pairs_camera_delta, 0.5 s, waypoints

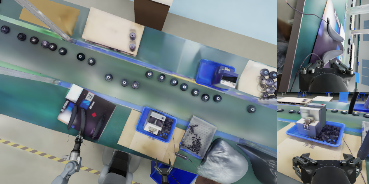R 207 557 959, 2 -79 62, 100 4 1, 103. L -519 344 1037, 2 -85 52, 1 -52 -86, 26. Camera 1082, 0 -5 -100

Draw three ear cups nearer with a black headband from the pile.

L: position x=-1 y=+26 z=-14 rotation rx=+0.1 ry=+0.0 rz=-0.1 grip=+2
